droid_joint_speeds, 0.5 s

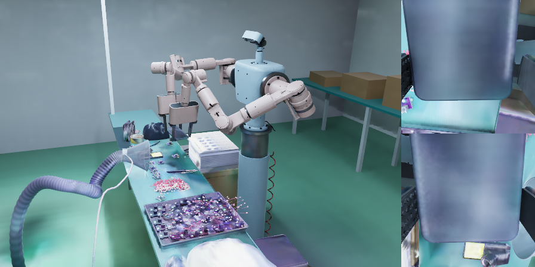R joints -4 94 29 -54 73 106 -41, 465 -72 262, 0 11 -99, 100 10 1, 76. L joints -147 -109 139 -83 -44 114 10, 449 31 254, 3 -24 -97, -99 -11 0, 82. Camera 938 1679 891, -32 -88 -34, -94 34 0

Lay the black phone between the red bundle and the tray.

[0.00, 0.00, 0.00, 0.00, 0.01, 0.01, -0.02, 0.58, 0.00, 0.00, 0.00, 0.00, 0.00, 0.00, 0.00, 0.57]
